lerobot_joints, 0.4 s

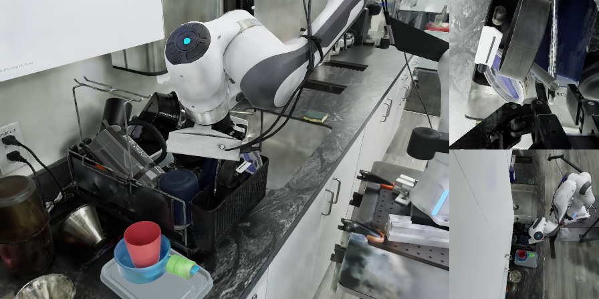R joints 28 22 15 -107 -38 105 136, 498 262 375, 14 -57 -81, 97 23 1, 21. Camera 159 918 776, 39 -78 -49, -89 -45 1
{"j1.pos": 27.7, "j2.pos": 21.7, "j3.pos": 14.6, "j4.pos": -107.1, "j5.pos": -38.0, "j6.pos": 104.6, "j7.pos": 135.7, "grip.pos": 25}

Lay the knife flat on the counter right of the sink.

{"j1.pos": 27.4, "j2.pos": 21.7, "j3.pos": 14.4, "j4.pos": -108.1, "j5.pos": -38.2, "j6.pos": 105.5, "j7.pos": 136.0, "grip.pos": 0}
